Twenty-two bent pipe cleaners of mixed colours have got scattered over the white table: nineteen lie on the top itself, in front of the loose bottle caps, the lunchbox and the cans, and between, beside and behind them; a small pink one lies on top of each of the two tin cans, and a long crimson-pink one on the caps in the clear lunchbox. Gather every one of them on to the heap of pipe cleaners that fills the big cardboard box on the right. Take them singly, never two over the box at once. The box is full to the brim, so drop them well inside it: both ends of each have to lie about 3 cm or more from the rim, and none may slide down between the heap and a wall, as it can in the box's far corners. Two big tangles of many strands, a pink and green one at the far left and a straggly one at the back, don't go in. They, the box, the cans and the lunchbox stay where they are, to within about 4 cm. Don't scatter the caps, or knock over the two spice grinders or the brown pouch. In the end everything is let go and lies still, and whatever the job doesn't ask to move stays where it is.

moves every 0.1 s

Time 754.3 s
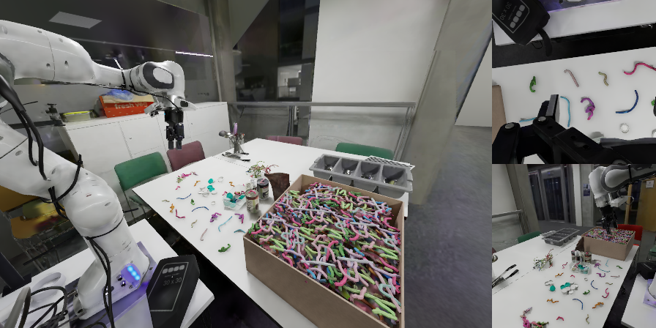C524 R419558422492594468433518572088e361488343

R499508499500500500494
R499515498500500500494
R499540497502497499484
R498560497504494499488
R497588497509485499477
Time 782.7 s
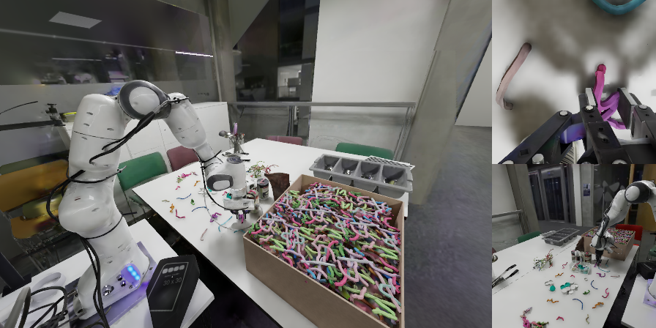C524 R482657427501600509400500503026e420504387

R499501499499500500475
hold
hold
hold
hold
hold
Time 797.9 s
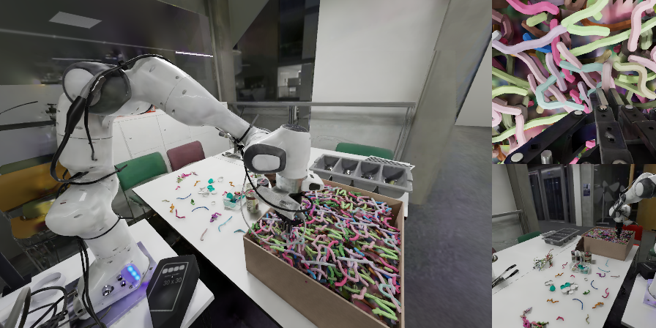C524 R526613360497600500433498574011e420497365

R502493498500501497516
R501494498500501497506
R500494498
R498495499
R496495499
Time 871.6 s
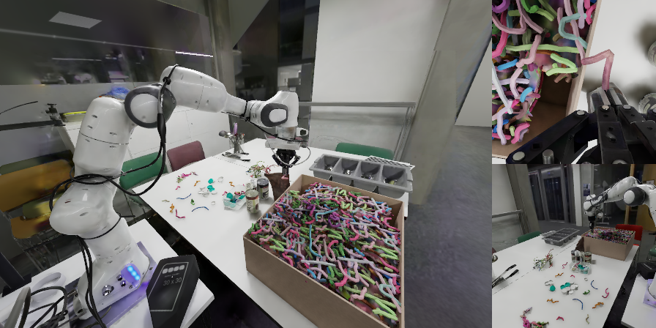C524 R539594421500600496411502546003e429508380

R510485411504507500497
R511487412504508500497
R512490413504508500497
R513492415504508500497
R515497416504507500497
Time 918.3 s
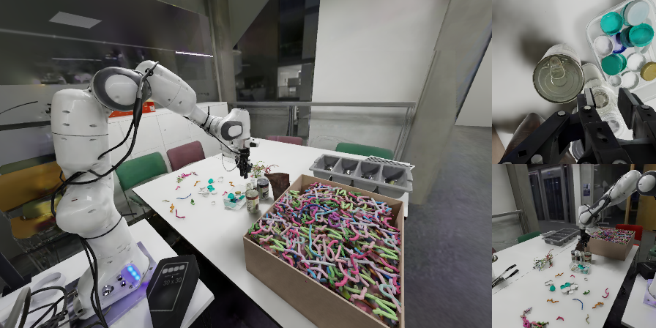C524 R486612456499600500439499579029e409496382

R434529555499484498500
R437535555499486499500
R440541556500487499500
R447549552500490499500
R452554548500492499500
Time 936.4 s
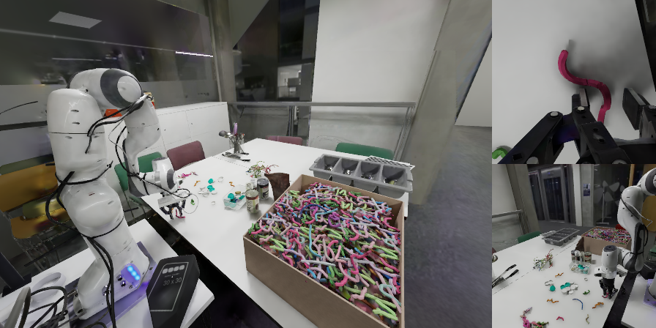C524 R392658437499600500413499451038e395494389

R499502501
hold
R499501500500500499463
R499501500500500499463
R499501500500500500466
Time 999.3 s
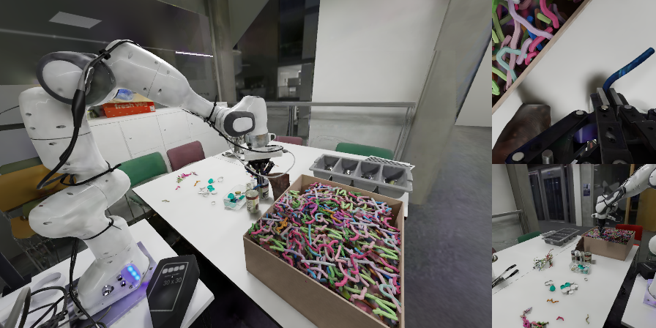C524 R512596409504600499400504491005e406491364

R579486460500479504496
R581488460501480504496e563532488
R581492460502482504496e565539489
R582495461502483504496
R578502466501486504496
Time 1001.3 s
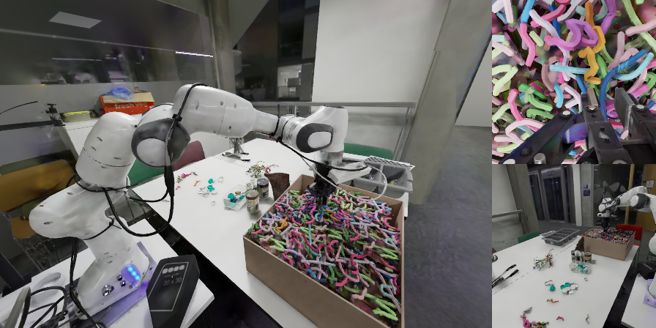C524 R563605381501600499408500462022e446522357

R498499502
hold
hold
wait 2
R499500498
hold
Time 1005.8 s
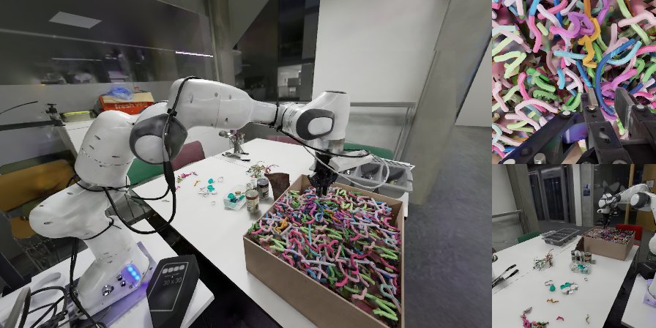C524 R562596384500600501408501461022e444519359

R466488549496494500500e476471521
R449483563495492500500e463458527
R432480569494492499500e449447529
R417478568494492498500e435440528
R404480562495492497500e423437523
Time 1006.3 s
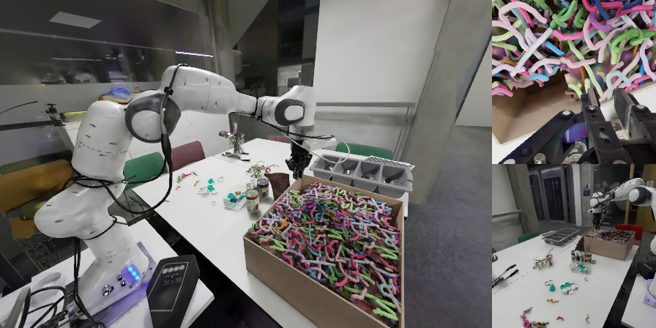C524 R545590411499600496414497449022e434510369

R393484552496493497500e413437515
R384488539497494497500e405440505
R379493527499496497500e401446494
R378498515501497496500e399452482
R380503505502497497500e401460472
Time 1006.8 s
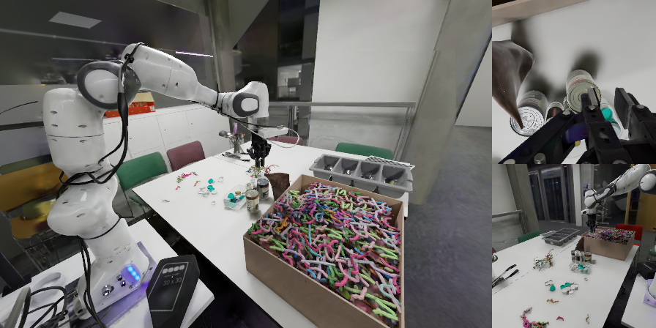C524 R505585431499600493420495440022e407493373

R384508497504498497500e407469463
R393512491505498498500e415477457
R405515487506499498500e425485455
R419515485506500498500e437490456
R436514486506501498500e450495460
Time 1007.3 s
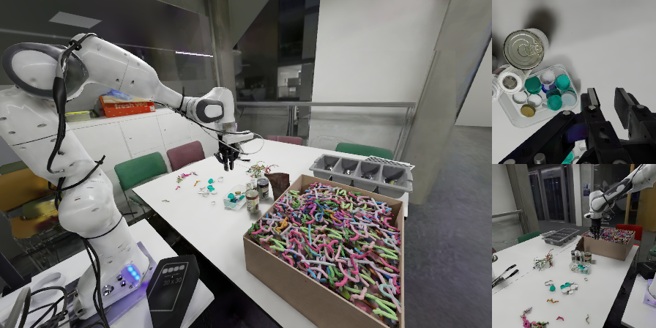C524 R471588431498600496423496436022e384485363

R456511488505501497500e463498468
R474508490504501497500e475499478
R486505493503502497500
R493504495503502497500
R496503497503502498500
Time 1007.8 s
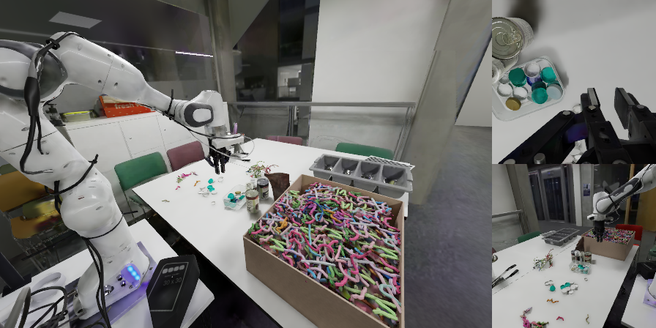C524 R463590429498600498423497436022e377485357

R496503498502502498500
R497503498502502498500
R496502498502502498500
R497501498
R497500499
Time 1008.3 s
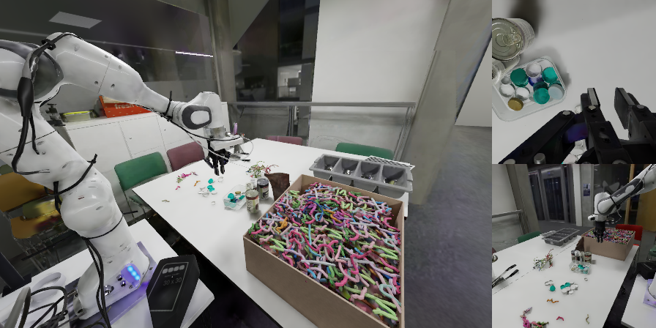C524 R462591429500600500422500437022e376485356

R499499499
hold
hold
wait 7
R495503504
R488506508
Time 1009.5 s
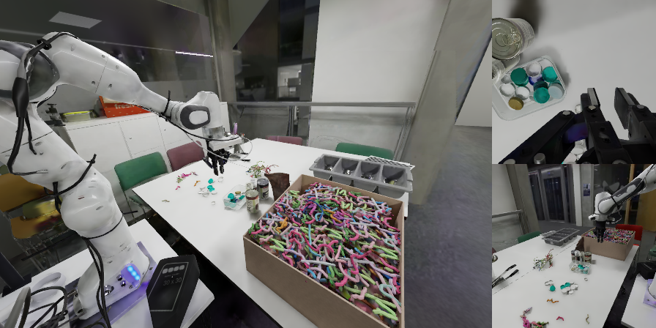C524 R461590429500600501422500437022e375485355

R471513515499499500504
R457518521
R438523529500497499507
R425525533500496499505
R417525534500494499509
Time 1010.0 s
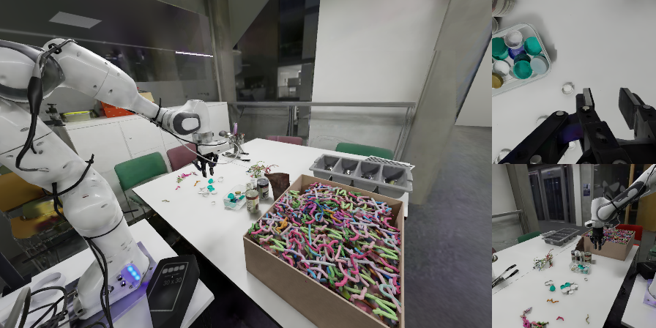C524 R442598440498600500424499435031e373485356

R414524533500494498500
R415524533500493498507
R417524532501492498500
R419526532501491498505
R420528534500491499500
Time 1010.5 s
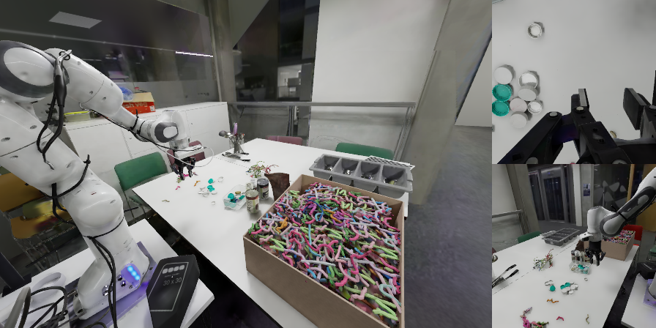C524 R409608454500600500432500427040e370485357

R421533535500491499500
R421537538499491500500
R422542539499492500500
R424545541499493501500
R432550540499493500500
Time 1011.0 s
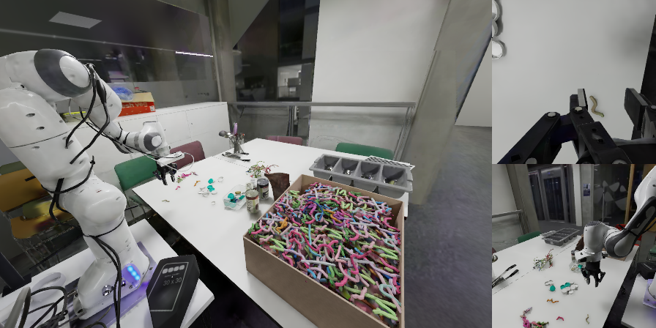C524 R378621466501600501440502420041e373487370

R438555539499494501500
R453556532498496501500
R465556526498498502500
R480546520
R490536515
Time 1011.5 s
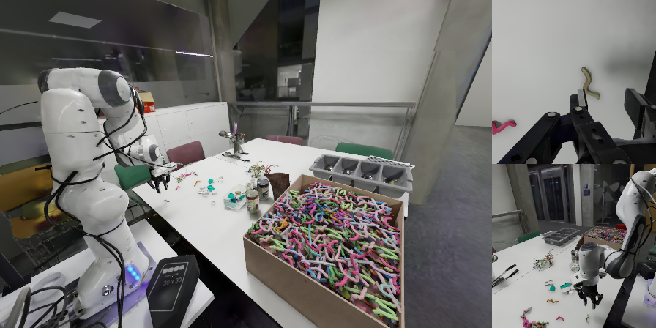C524 R362639473500600500443500418041e381493391

R497522511
R500510509
R500503507
R500499506501498498500
R501499505501498498500
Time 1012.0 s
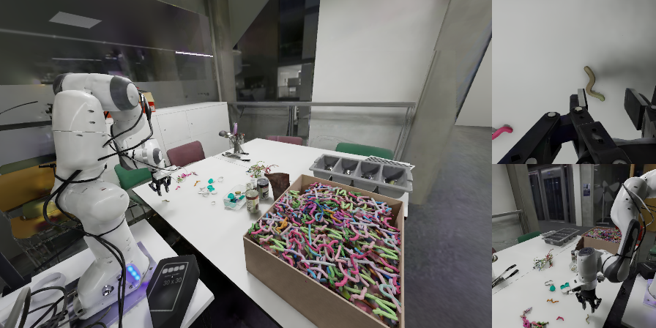C524 R361643475499600499442499418041e384496396

R501499504501498498500
R501500503
R501500502
hold
hold
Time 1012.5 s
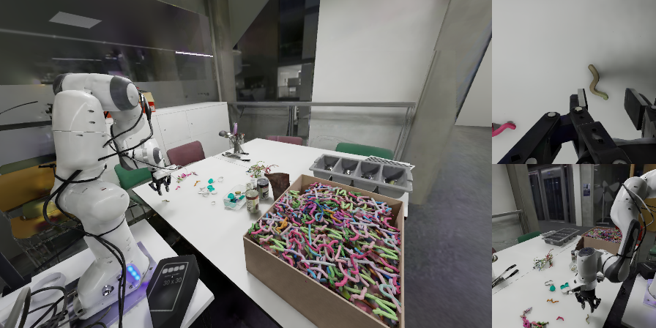C524 R361643476500600500444500417041e384496396

hold
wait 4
R501506500
R501512500
R501524501500499500500
R500534503
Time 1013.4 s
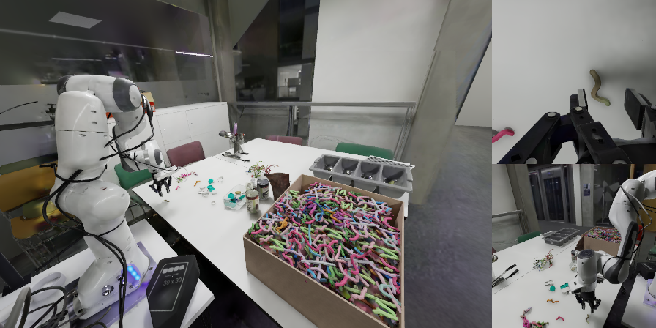C524 R362646475501600500444501417041e384498399

R499536504
R498535504
R497527504
R497520504
R497512504
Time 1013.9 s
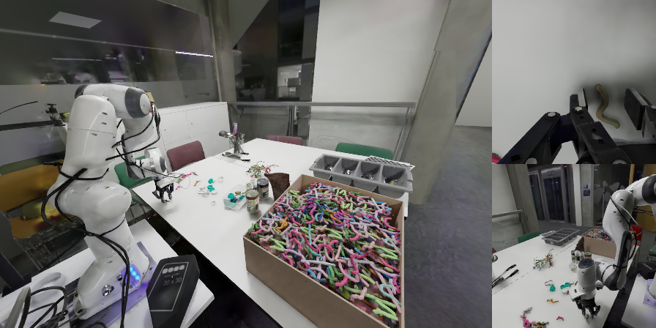C524 R362657475501600499445500417041e386503407

R497507504
R498503504
R498501503
R498501502
R499501501
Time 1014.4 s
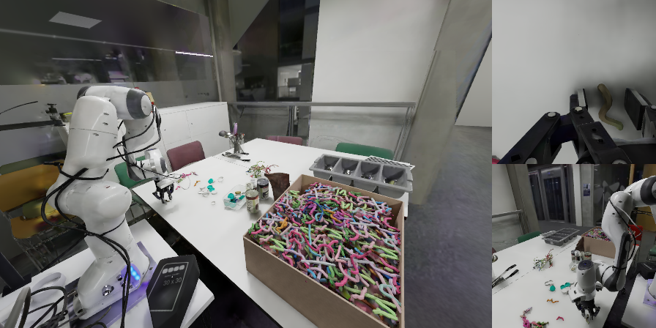C524 R362659476501600499444500417041e386505408

R499501501501499501460
R499501501501499501460
R498501500500499501463
R498502498500499501473
R498502497499499501482
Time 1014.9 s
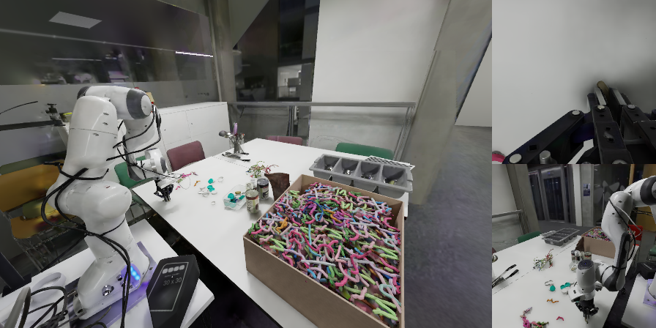C524 R362658477501600501444501417009e386505408

R499502496499499500491
R499502496499499500492
R499502496499499500492
R499502496
R499502496
R499502496
R499502496
R499502496
R499502496
R499502496
R499502496
R499502496
R499502496
R499501496
R499502496
R499502496
R499501496
R499502496
R499502496
R499502496
R500494496
R501487495
R509471488
R518454482
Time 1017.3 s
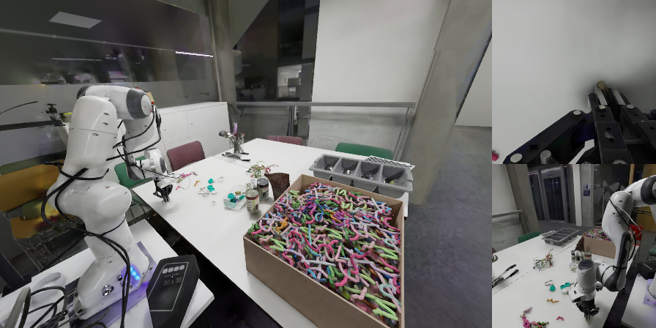C524 R361657476500600499446499416008e386503406

R538437472500502500492
R556424463501503499492
R569423452502504497492
R576426443502504496492
R577432437502504495492
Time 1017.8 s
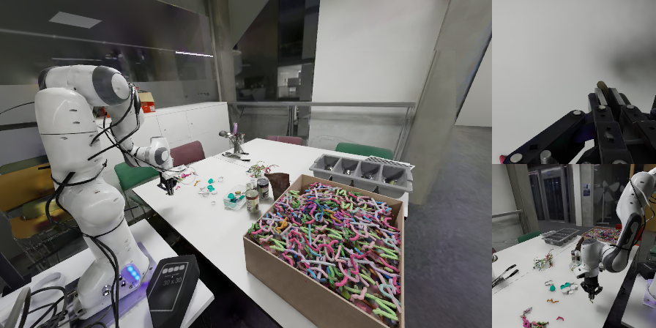C524 R379638464496600498443496418008e382491384

R576436435502504495492
R576440435502505495492
R576443436502506496493
R575447437503507497492
R574450438503507498493
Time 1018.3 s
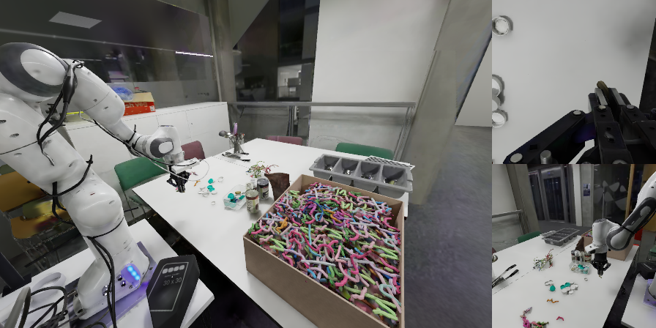C524 R407621443499600497438498422008e369485359

R573453439503508499493
R572456439503508499493
R573458439503507498493
R573460438502507498493
R573462438501508498493
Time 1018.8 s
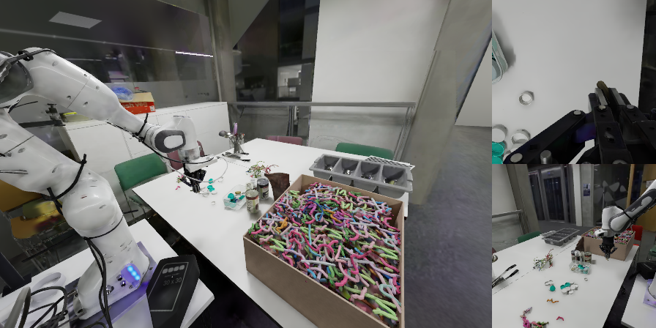C524 R435609421499600499431499428008e363487347

R573463439501508498493
R575463441501508499493
R576464441501508499493
R578467441501508500493
R579470442500508500493
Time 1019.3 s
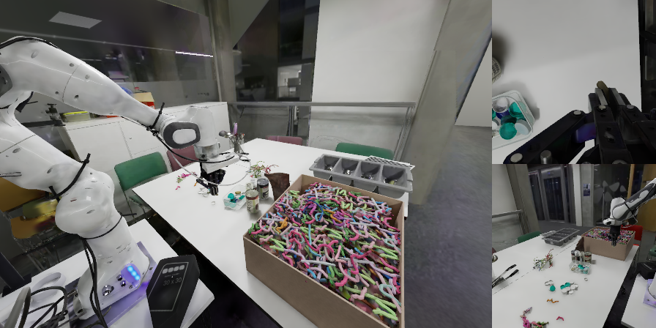C524 R462599399501600501423501436008e365487347

R580474442500507501493
R582476442499507501493
R583479441499507501493
R584481440499507501493
R584483440499507501493
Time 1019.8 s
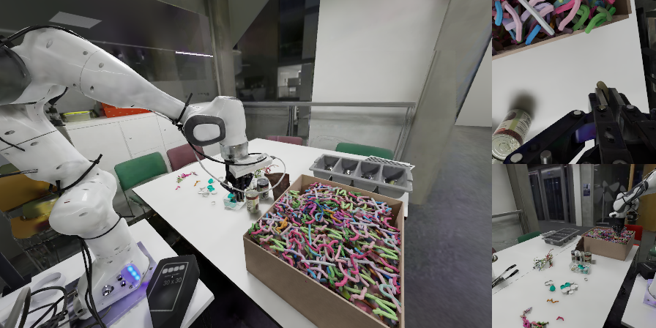C524 R490593377501600501417501444008e380485353

R585484440499506501493
R585487441500506501493
R585490443501506502493
R586494444502505502493
R587498444502505501493
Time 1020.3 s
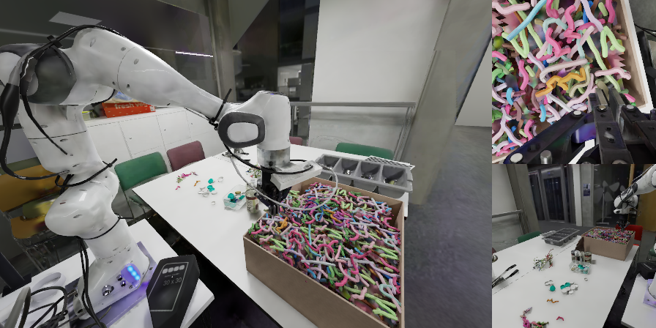C524 R518592354501600498413500451008e403490358

R588505445502504501493
R588511445502503501493
R582520450502502501493
R577527454503502500493
R563532465503501500493
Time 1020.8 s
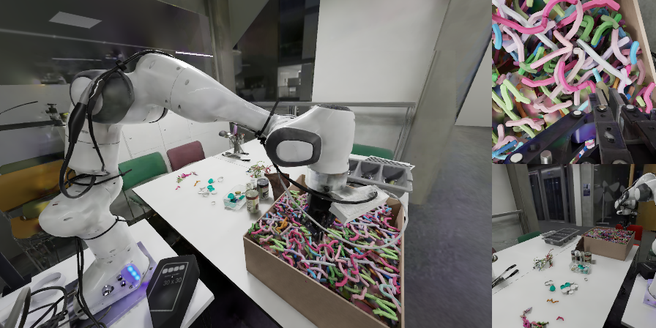C524 R544601334500600497411498455008e429504360

R552533474503500500493
R537524486504500499493
R527515494504500499493
R519501499505500498493
R514493501505500498493
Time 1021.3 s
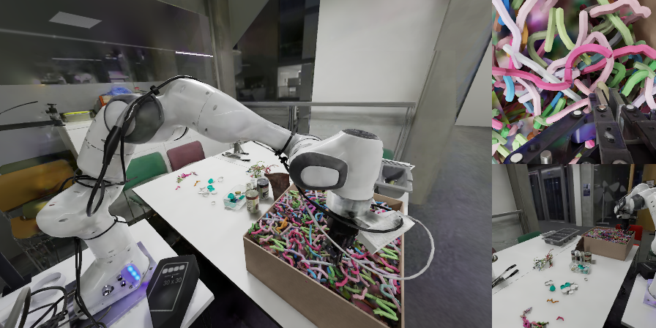C524 R553612329498600495411496455008e441515359

R512493501505500498518
R510493500505500498518
R510493501505500498517
R509494501505500498508
R507494500504500498500
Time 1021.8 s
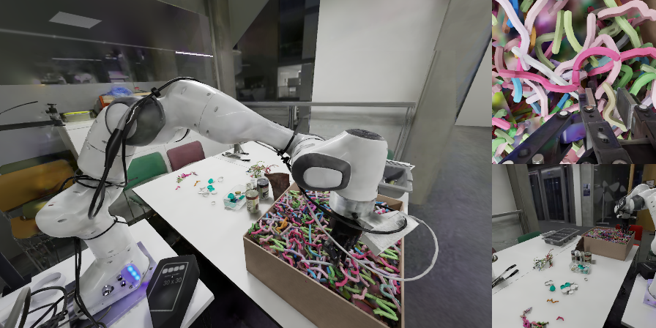C524 R555612329499600498411498455026e442516358

R504494500503500499500
R502494501
R500496502
R499498502
hold
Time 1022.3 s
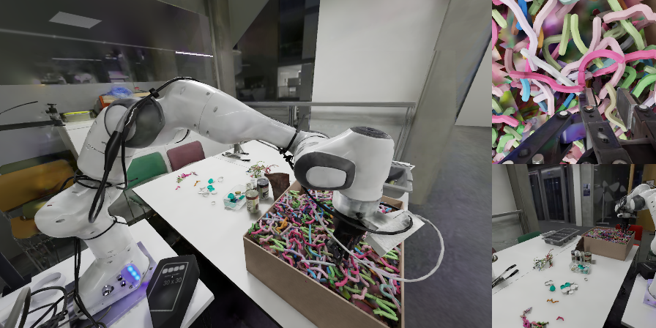C524 R556610329500600500411500454026e442517357

hold
hold
hold
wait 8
R498492502
R496485504
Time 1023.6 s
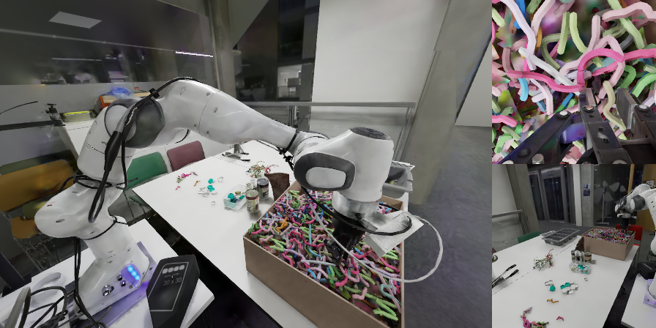C524 R556610329500600500411500454026e441516357

R488470514
R480458523499501500500
R464452541499503500500
R450451555499505500500
R438461566499506501505
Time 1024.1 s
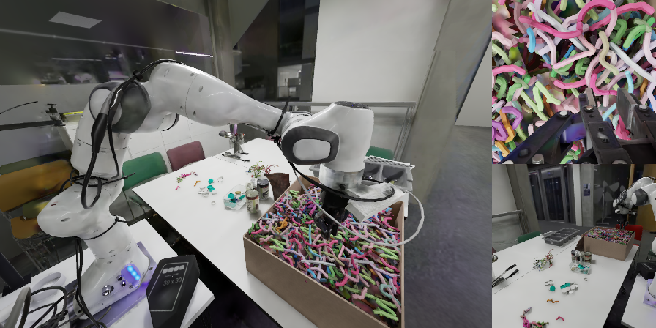C524 R549597342501600501410501456027e433507360

R430470572499507501505
R427481573499509500506
R427488572499510499500
R429495571499511498505
R431498571499512497500
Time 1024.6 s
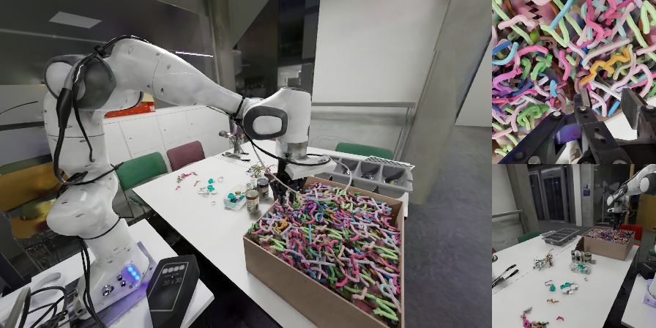C524 R525591371497600501406498465036e411493364

R433501570498513497500
R435502570498514496500
R437503569498514496505
R439505569499515495505
R441506568499516495506
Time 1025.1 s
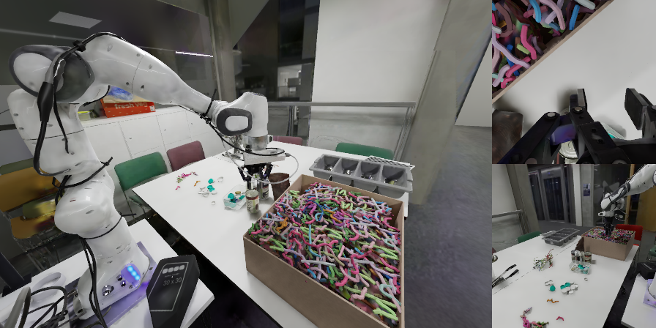C524 R500594400496600501402496481042e396487363

R442508567499517495500
R444509567499517495500
R445510567499517495500
R446512568499517496500
R447513569499517496500
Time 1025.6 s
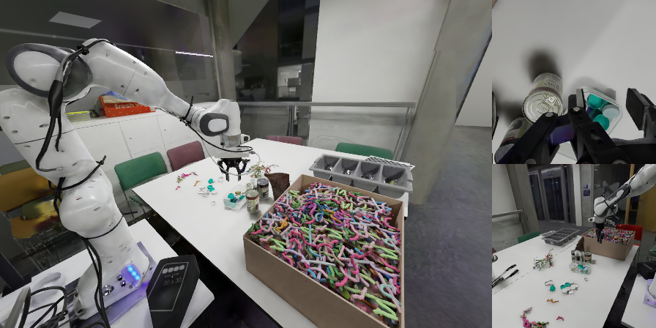C524 R476599427497600500400497500044e388486364

R448514570500518496505
R449516571500518496505
R450518573501518497500
R451521575501518497500
R452524577501517498500
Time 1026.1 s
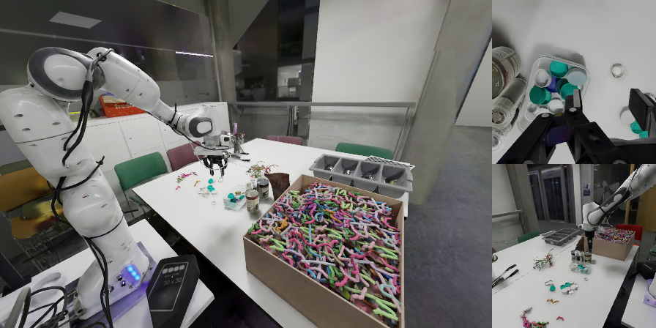C524 R452605453499600499402499520049e387487370

R453526579501517498500
R455526581501516498500
R456527583501515498500
R457529584501514498500
R457530585500514498500
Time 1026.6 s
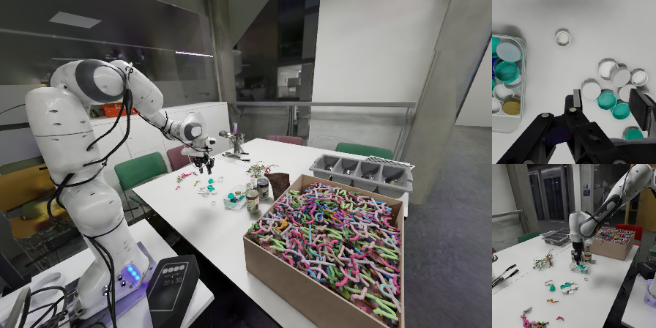C524 R429615478499600499407499537049e390491383

R456533586500513498500
R456535587501512499500
R456538587501510499500
R456540587501509499500
R459542584501508498500
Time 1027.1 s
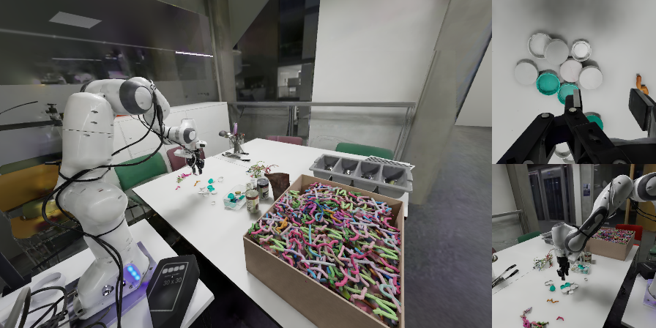C524 R408626505499600499412499548049e394502402

R461543580501507498500
R470542568501505498500
R478540558500504498500
R490534543500503498500
R499527531500503498500
